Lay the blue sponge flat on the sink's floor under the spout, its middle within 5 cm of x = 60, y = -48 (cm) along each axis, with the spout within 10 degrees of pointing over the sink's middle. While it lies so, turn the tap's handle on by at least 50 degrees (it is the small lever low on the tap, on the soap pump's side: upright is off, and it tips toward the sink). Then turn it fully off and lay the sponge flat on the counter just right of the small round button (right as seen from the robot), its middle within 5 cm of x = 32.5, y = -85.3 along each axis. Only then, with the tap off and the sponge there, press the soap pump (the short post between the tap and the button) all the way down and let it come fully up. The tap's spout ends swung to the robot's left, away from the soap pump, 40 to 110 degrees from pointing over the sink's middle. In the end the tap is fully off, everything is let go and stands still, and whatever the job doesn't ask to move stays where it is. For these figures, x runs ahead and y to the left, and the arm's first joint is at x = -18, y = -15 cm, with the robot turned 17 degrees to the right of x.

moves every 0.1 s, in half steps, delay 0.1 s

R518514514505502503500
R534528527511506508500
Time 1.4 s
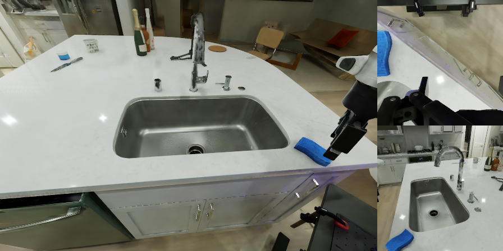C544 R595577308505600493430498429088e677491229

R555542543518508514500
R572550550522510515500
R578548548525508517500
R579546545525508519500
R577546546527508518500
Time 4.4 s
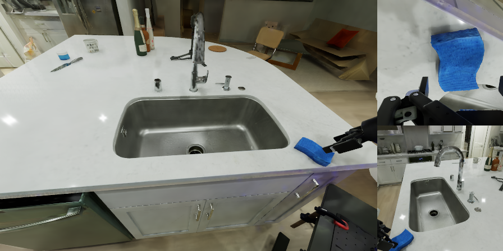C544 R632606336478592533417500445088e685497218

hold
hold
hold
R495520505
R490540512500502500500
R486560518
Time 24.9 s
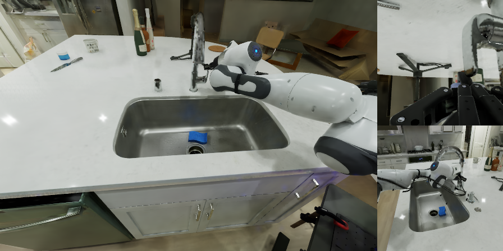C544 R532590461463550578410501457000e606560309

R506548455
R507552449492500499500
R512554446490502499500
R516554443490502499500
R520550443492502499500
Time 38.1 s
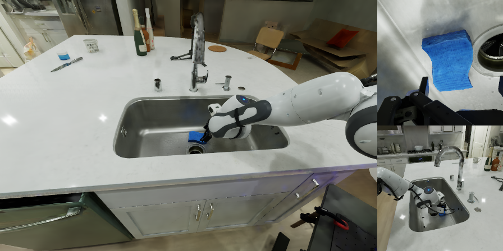C544 R530668403463589526472516405088e607549307

R505500503
R502496502
R500496500
hold
hold
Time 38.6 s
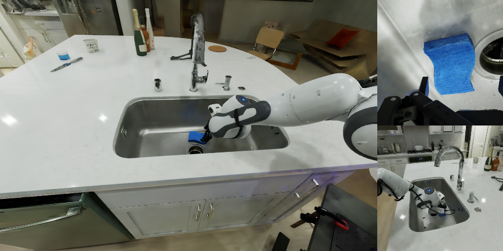C544 R530668404464590526472516405088e607551308

hold
R489518510500498498500
R479536523
R470556533
R463570538502498500500
R462572534
R464568531
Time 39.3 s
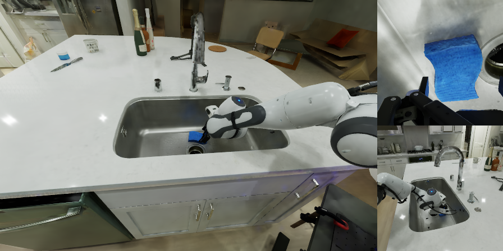C544 R527676406464590523475514404088e606559309

R471546524
R479524519
R482508515502502502460
R487500510500502500460
R491500507500504500460
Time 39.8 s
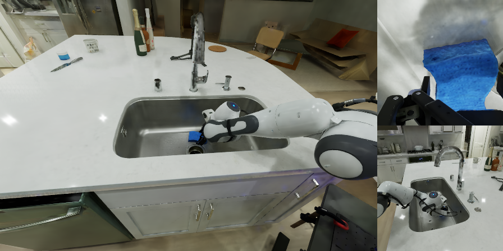C544 R525681409464590524475515404073e606570309

R493502505502504500460
R494504501502502500460
R496506499502502500460
R498506498500500500460
R500504498500500500460
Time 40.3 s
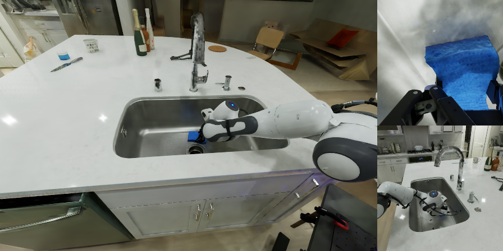C544 R524681410464590524474515405055e605571309

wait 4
R504478497
R505452495
R507432495
R509416493
R513428490
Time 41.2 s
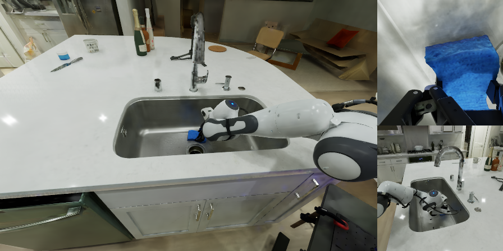C544 R523677411463590525474516405055e605569309

R514446486
R516466482
R516478482
R514482482
R512480486
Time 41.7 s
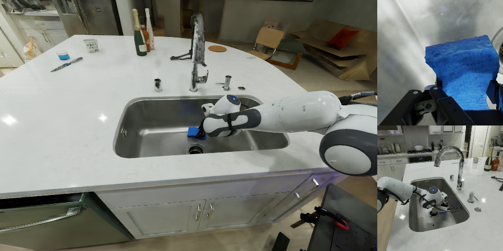C544 R523673411463590525473516405055e605563309

R512482486
R512490486
R512502486
R508512487
R505514491
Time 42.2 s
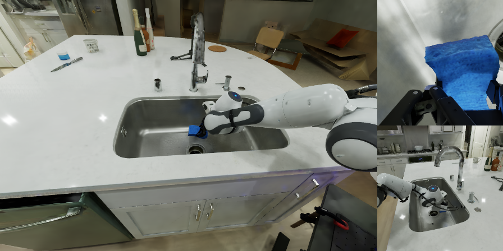C544 R524669409464590524473515405055e606559308

R502510498
R499504504
R497500507
R497498507
R497500507
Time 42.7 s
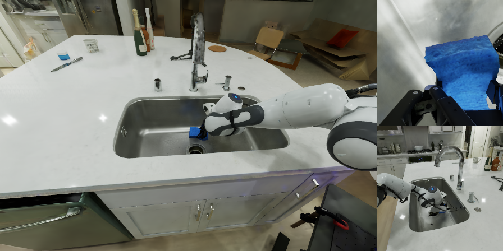C544 R525670408464590524474515405055e606559308

R497500507
R497500505
R497500505
R497500505
R497500505
R497502505
R499502504
R498504502
R500504502
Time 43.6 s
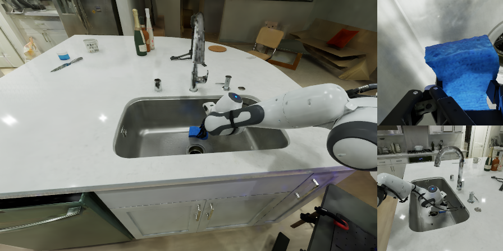C544 R525670409464590524474515405055e606559308

R500506500
R498506500
R498504500
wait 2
R518478499500504500490
R538458499498510500490
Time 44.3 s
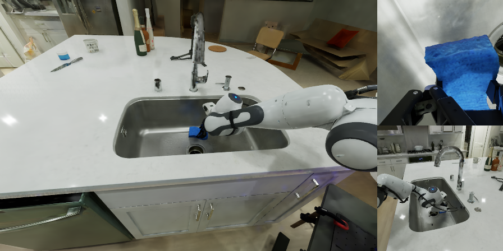C544 R525670409464590525474515405054e606558309

R568424498496516501490
R596396490494522501490
R614376480492526501490
R625368468490530503490
R599402458490524501490
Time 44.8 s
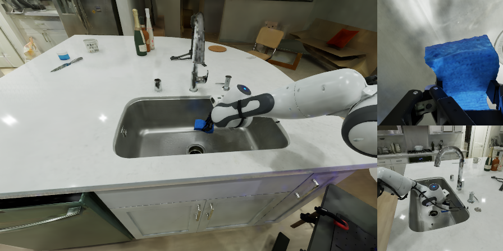C544 R536656415465589528465515408054e611546309

R605406455490524501490
R611406456490526501490
R622396466490530501490
R632384475490532501490
R635380483488534504490
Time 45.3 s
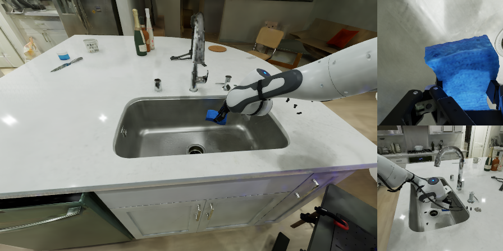C544 R552638416468589531453513413054e619528304

R635382485486534504490
R634388491485534506490
R631394499485532506490
R629404510487532506490
R626412520487532506490
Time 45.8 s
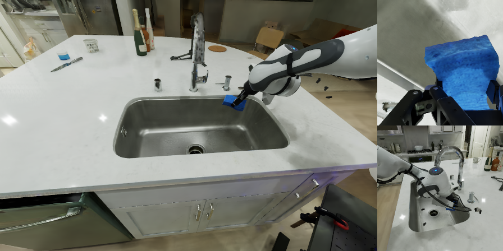C544 R575617423471590534438509422054e627515300

R610434523486528504490
R597450527488524504490
R583460533490522503490
R558474522492518503490
R555480529492516501490
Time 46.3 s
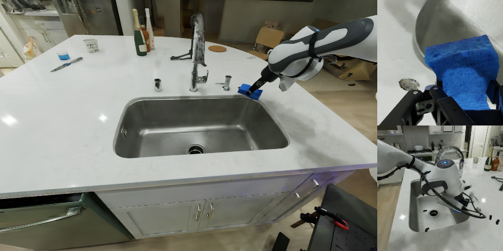C544 R593607431474590534428506430054e633512300

R556486538492516501490
R566488553492518501490
R555494545492514501490
R556500551492514501490
R555504557492514501490
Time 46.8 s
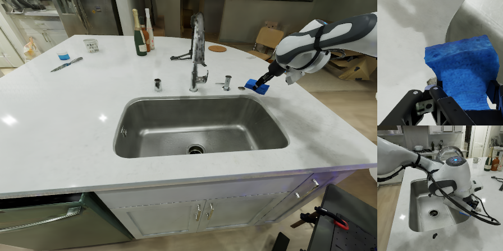C544 R603605439475591534424504435054e636515304

R560504566494516501490
R548504552494514501490
R548506556494514503490
R551506559494514503490
R556506567494516503490
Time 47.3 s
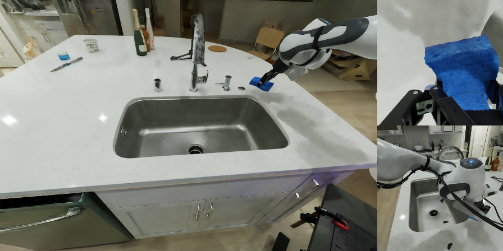C544 R613606449477591534420502439054e639523311

R554524567494514503490
R547536560494512503490
R531540548496510503490
R515542536496508503490
R503538524497506505490
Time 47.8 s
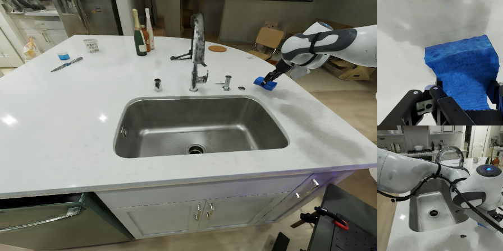C544 R622611458479592534418502443054e642532318

R496530517497506505490
R495520511497506507490
R497514508497506507490
R497512507497506507490
R497512505499506506490
